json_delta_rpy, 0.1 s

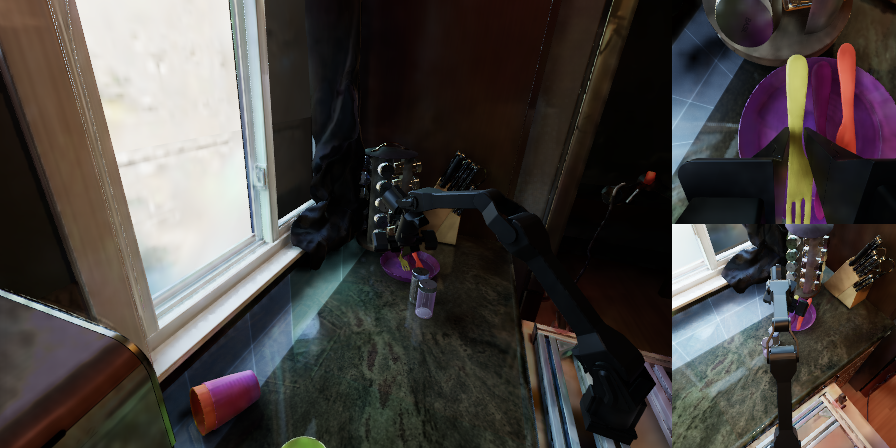R 464 -339 55, 21 -42 -88, -87 -48 2, 10. Camera 271 555 546, 39 -83 -40, -90 -43 1

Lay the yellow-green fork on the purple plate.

{"arm": {"position": {"x": 0.8, "y": 0.9, "z": -4.9}, "grip": 0.00}}
